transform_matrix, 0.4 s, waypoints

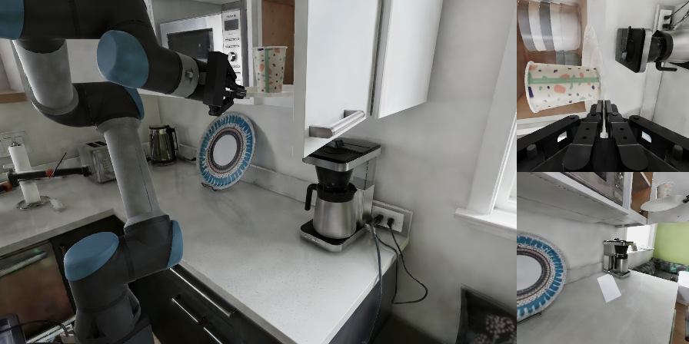R 317 -190 569, 96 7 -26, -26 -1 -97, 3. Camera -190 -679 636, 71 61 -35, 64 -76 -3
matrix: 0.066 -0.261 0.963 0.317 -0.998 -0.011 0.065 -0.190 -0.007 -0.965 -0.261 0.569; gripper: 0.003

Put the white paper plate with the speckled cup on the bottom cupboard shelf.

matrix: 0.007 -0.261 0.965 0.324 -1.000 0.004 0.008 -0.158 -0.006 -0.965 -0.261 0.599; gripper: 0.000
